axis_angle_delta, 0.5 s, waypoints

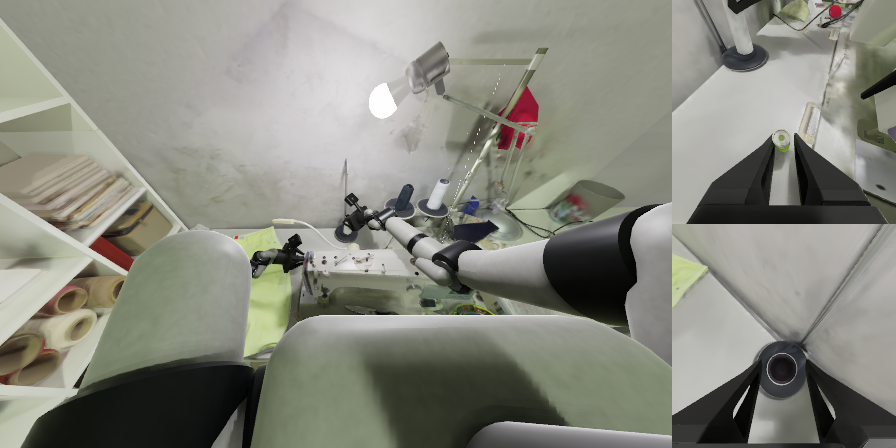R 667 6 102, 55 52 -65, 72 -69 6, 52. L 498 189 41, 29 -77 -57, -93 -36 2, 23. Base. Camera 64 62 695, 70 0 -72, 0 -100 0

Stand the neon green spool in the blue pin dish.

right position: -0.3 0.3 0.6; rotation: 0.61 -0.12 0.78 0.7; gripper: 6.0
left position: 0.3 -0.1 0.4; rotation: -0.65 -0.62 0.44 0.3; gripper: 0.0
base: 0.0 0.0 0.0
